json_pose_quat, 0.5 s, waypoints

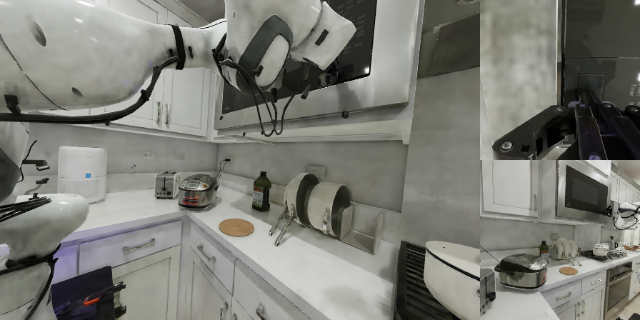R 596 -487 622, 100 -4 1, -1 1 100, 0. Camera 136 -618 381, 69 72 -3, 72 -69 7
{"arm": {"position": [0.596, -0.487, 0.622], "rotation": [0.515, 0.506, 0.488, 0.490], "gripper": 0.000}}

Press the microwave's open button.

{"arm": {"position": [0.617, -0.493, 0.625], "rotation": [0.518, 0.510, 0.486, 0.486]}}
